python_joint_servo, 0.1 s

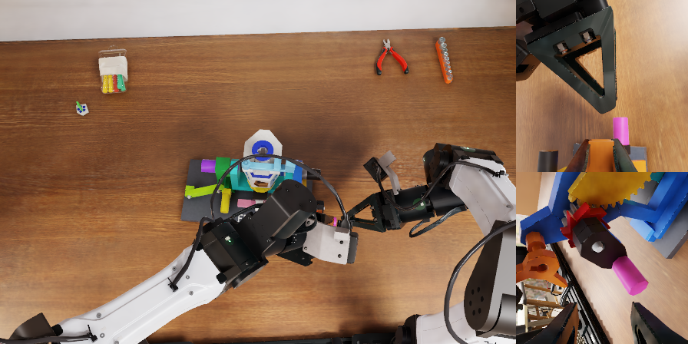R joints -11 97 56 -74 -58 -46, 235 -151 136, -5 87 -48, 31 -45 -84, 35. L joints -54 81 56 -17 10 51, 216 -95 187, 29 -69 -66, -86 12 -50, 13. Camera 33 35 906, 36 -2 -93, -4 -100 1
right.servo_j([-0.194, 1.688, 0.979, -1.293, -1.004, -0.800])
right.gripper.move(0.035)
left.servo_j([-0.951, 1.407, 0.977, -0.289, 0.167, 0.888])
left.gripper.move(0.013)

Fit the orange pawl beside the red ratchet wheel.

right.gripper.move(0.036)
left.servo_j([-0.942, 1.396, 0.974, -0.296, 0.170, 0.892])
left.gripper.move(0.000)
